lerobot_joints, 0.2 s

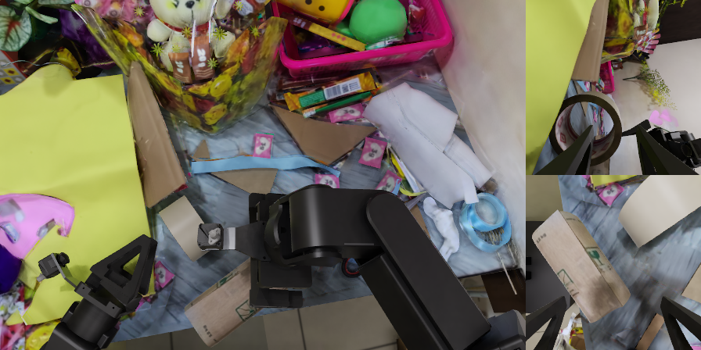R joints -52 2 44 -49 -43 62 76, 499 39 92, -7 38 -92, 100 3 -6, 94. L joints 10 -3 13 72 87 -14 -43, 517 197 85, 85 -52 4, -10 -9 99, 42. Camera 420 27 642, 34 1 -94, 1 -100 -1
{"right_j1.pos": -52.1, "right_j2.pos": 1.8, "right_j3.pos": 43.7, "right_j4.pos": -48.7, "right_j5.pos": -43.2, "right_j6.pos": 61.7, "right_j7.pos": 75.9, "right_grip.pos": 94, "left_j1.pos": 10.0, "left_j2.pos": -2.6, "left_j3.pos": 12.9, "left_j4.pos": 72.4, "left_j5.pos": 86.7, "left_j6.pos": -13.9, "left_j7.pos": -43.3, "left_grip.pos": 42}

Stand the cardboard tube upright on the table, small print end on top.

{"right_j1.pos": -56.9, "right_j2.pos": 0.5, "right_j3.pos": 52.3, "right_j4.pos": -45.2, "right_j5.pos": -43.9, "right_j6.pos": 74.0, "right_j7.pos": 68.4, "right_grip.pos": 95, "left_j1.pos": 10.0, "left_j2.pos": -2.6, "left_j3.pos": 12.9, "left_j4.pos": 72.4, "left_j5.pos": 86.7, "left_j6.pos": -13.9, "left_j7.pos": -43.3, "left_grip.pos": 42}
